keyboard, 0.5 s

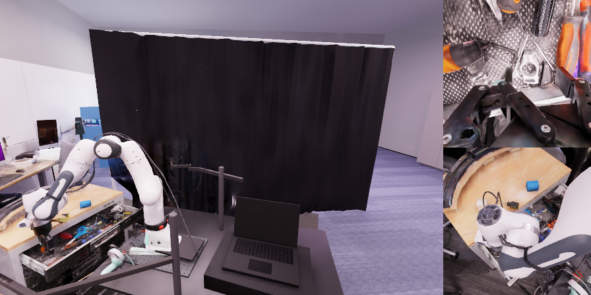R -922 809 969, 7 100 -2, 83 -7 -55, 54. Camera 755, 0 24 97, 100 0 0

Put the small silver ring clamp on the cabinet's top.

> f11 x1
